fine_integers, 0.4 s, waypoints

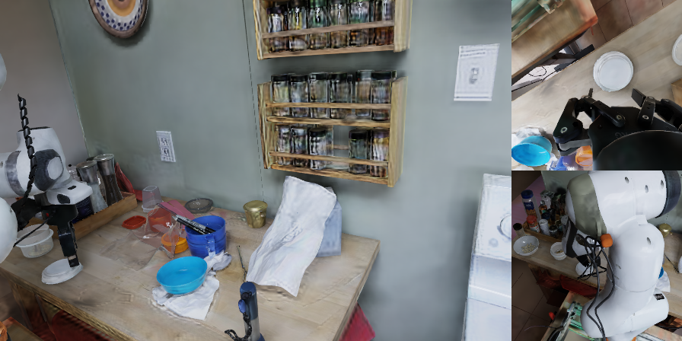R 309 259 33, 0 1 -100, 49 87 1, 87. Camera -84 -595 521, 78 52 -34, 53 -85 -9
30902,25921,3278,8016,30374,106,8706

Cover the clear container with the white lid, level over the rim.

30304,26605,599,8233,30299,-19,8758
